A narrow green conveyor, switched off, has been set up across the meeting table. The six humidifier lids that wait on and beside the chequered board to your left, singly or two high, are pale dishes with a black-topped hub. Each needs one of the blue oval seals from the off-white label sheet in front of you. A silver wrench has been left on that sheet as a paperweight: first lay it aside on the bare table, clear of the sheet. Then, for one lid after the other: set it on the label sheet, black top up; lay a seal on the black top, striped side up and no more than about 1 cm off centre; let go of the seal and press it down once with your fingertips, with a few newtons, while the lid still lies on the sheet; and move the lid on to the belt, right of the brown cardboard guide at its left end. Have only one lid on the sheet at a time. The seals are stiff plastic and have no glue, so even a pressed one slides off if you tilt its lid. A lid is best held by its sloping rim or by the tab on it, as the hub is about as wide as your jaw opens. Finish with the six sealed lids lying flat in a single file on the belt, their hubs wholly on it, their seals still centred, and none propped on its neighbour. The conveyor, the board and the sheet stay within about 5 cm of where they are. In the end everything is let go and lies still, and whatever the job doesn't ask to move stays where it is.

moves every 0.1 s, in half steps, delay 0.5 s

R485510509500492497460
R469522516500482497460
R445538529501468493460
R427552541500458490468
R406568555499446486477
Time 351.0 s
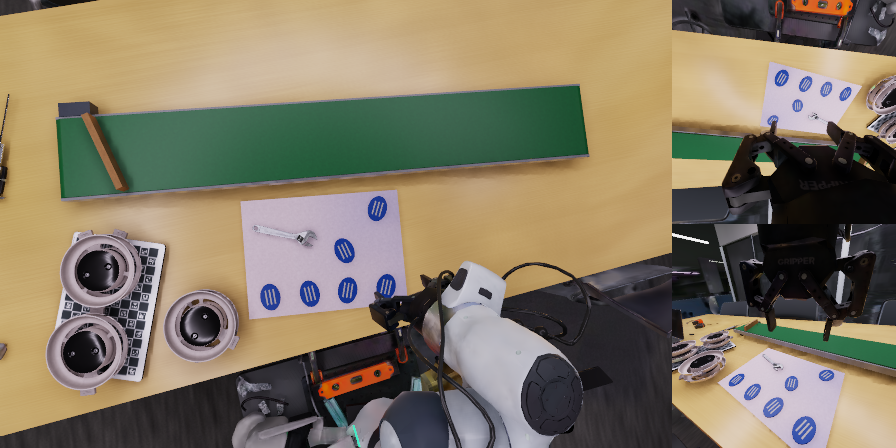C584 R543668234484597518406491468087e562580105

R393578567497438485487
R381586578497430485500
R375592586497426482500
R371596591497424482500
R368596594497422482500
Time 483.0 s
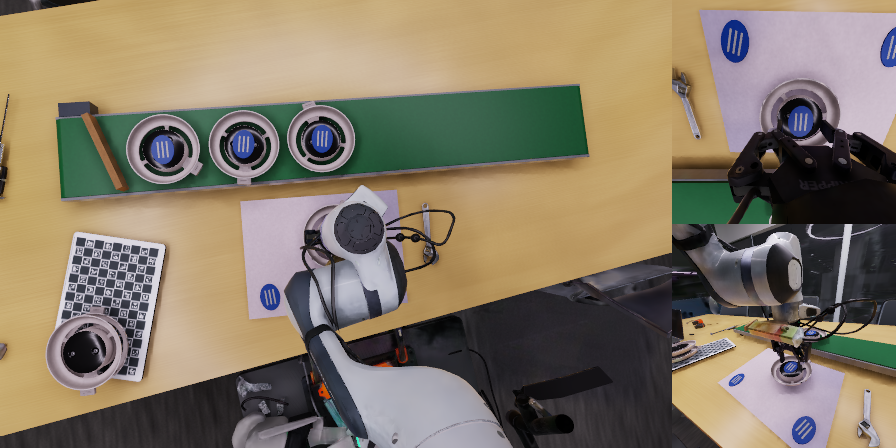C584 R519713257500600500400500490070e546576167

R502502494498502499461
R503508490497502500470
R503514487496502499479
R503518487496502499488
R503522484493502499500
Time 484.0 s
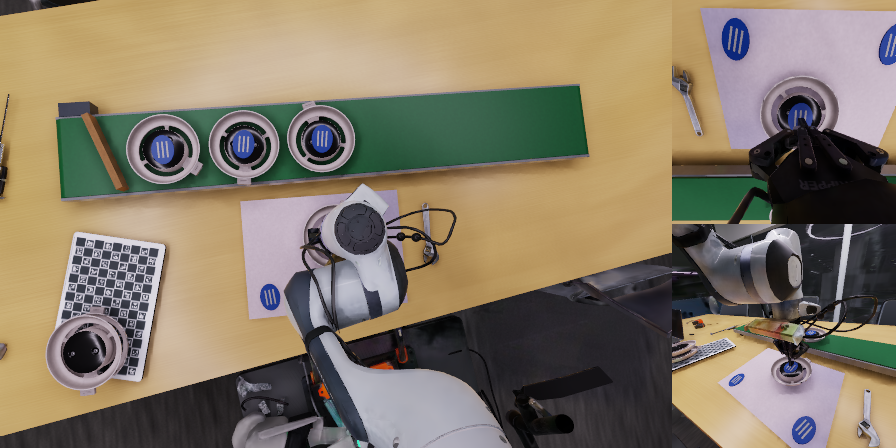C584 R519712258500600501400500490000e546576167

R502508491
R502508491
R502508491
R502508491
R502492501501502498532
R501476508506502499532
R509462508504502508530
R518448507503504515521
R544446503501504530512
R571450499500506541500
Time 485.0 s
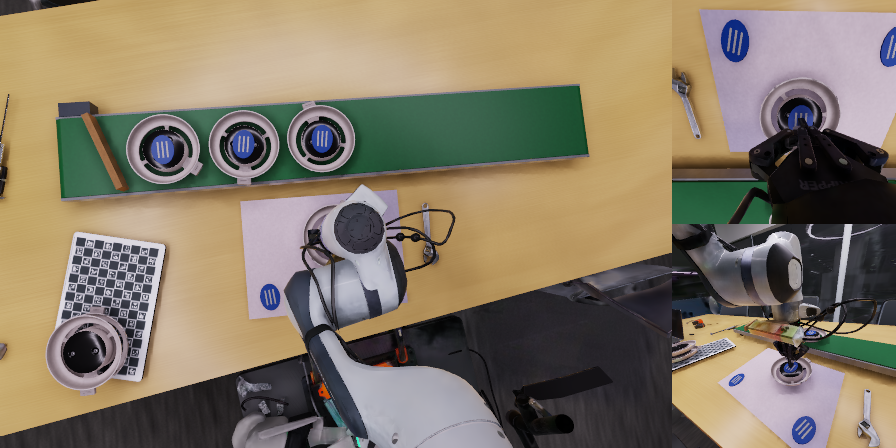C584 R519713258500600500400500490001e546576167

R590460494500506547500
R600470492501506550500
R583492491501504550500
R562510491502504548500
R525526498503502534500
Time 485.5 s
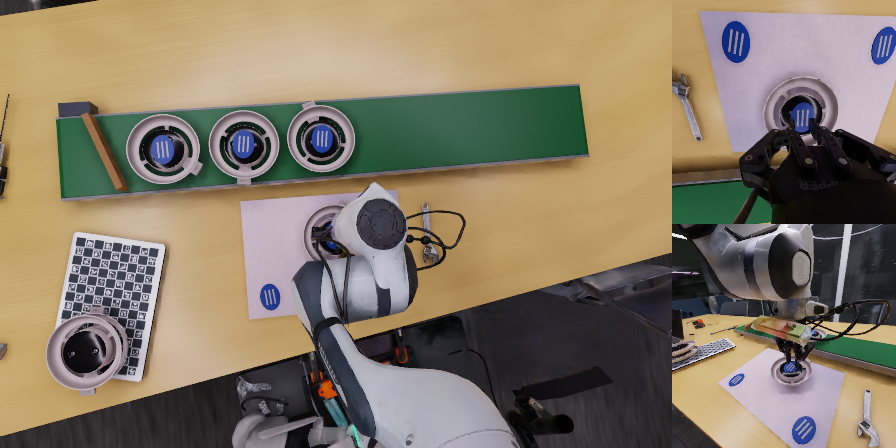C584 R521710258490600499401490493032e548575166

R496540505503502521500
R480538509504500508500
R474530512505498504500
R485516519507500501500
R492504525508502499500
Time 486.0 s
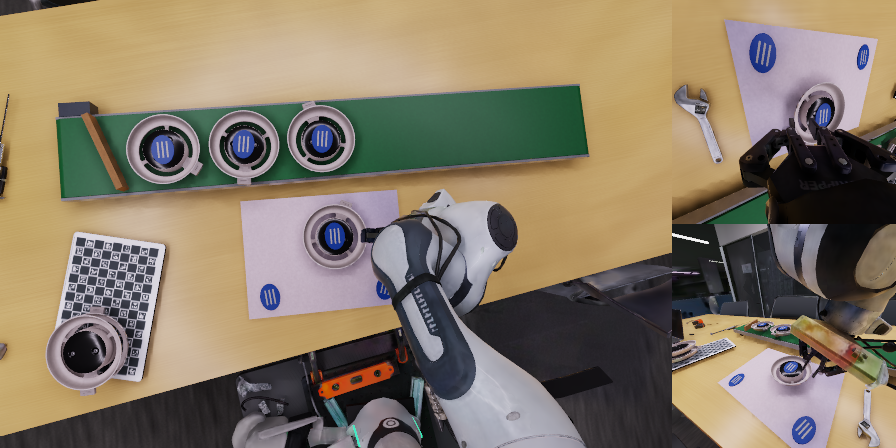C584 R538709256460592497408460499031e553575165

R500496526510502498500
R502494525510502498500
R502494525510502498500
R502494523510502498500
R500494518507502498500
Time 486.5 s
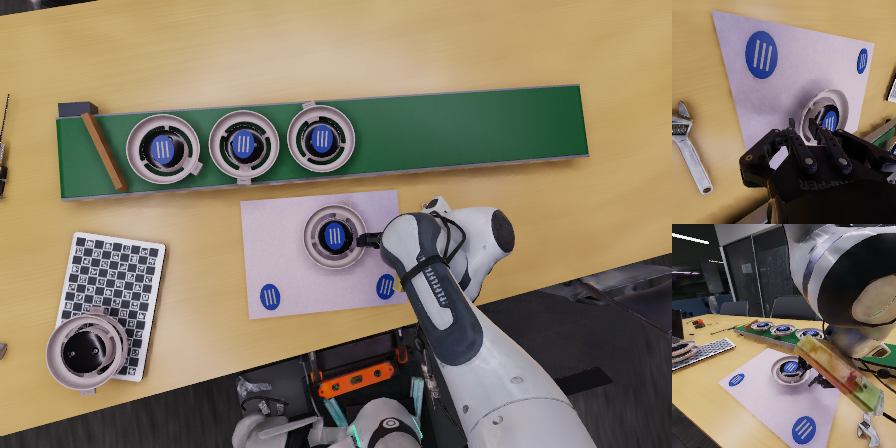C584 R535716254453588495412453500031e554577170

R501496511
R501498506
hold
hold
hold
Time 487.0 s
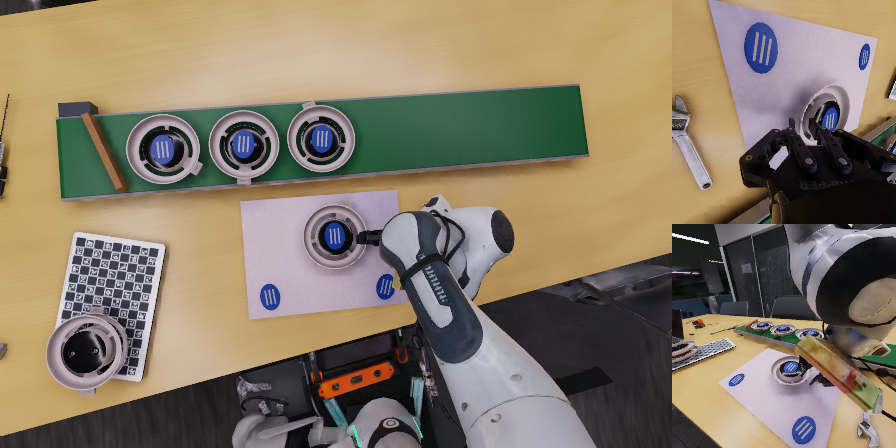C584 R535716256453588498412453499031e554577171

hold
R500500497500500500468
R500500497500500500468
R500500497500500500471
R500500497500500500480
R500500497500500500489
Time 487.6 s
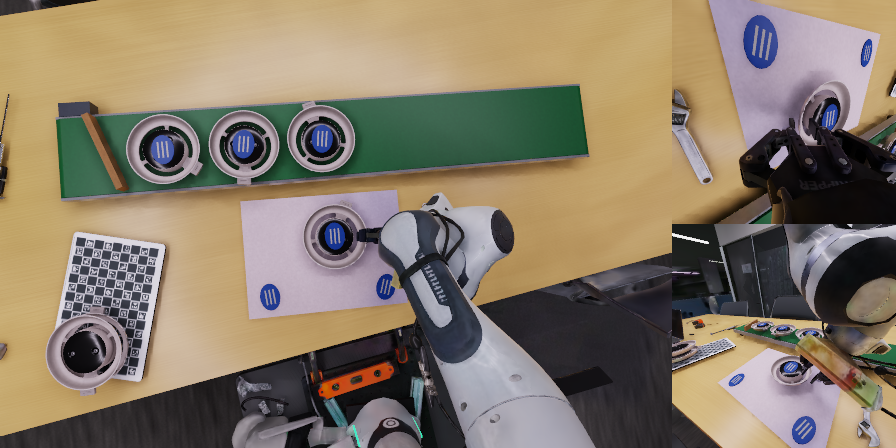C584 R536715257454589499411454499031e554577171

R500500497500500500495
R500482497500500500495
R500464497500500500495
R501430498
R500400497
